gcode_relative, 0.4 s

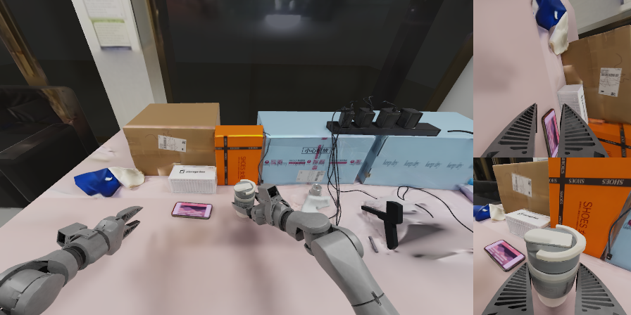R 567 -17 93, 75 47 -48, 53 -85 1, 90. L 485 369 100, 86 -10 -49, 46 -23 86, 46. Base. Camera 48 26 664, 82 -2 -58, -1 -100 1

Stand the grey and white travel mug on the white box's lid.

T1 G91 G1 X30.2 Y53.8 Z66.7 A0.0 B0.3 C2.0 S48.8
T2 G91 G1 X0.0 Y0.0 Z0.0 A0.0 B0.0 C0.0 S47.1
